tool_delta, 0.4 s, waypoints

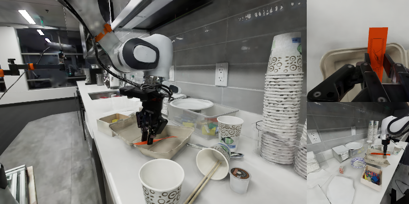R -31 246 482, -18 97 -15, -70 -2 71, 27. Camera 316, -1 23 97, 100 4 0

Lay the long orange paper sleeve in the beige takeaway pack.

R492497506501498501525
